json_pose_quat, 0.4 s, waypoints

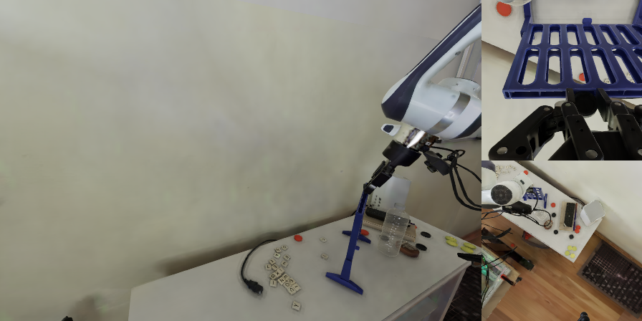R 503 -62 263, 33 22 -92, -54 84 1, 30. Camera 115 542 539, 89 -34 -30, -36 -93 1
{"arm": {"position": [0.503, -0.062, 0.263], "rotation": [0.195, -0.272, 0.940, 0.063], "gripper": 0.030}}

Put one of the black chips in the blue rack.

{"arm": {"position": [0.504, -0.062, 0.263], "rotation": [0.197, -0.271, 0.940, 0.058], "gripper": 0.000}}
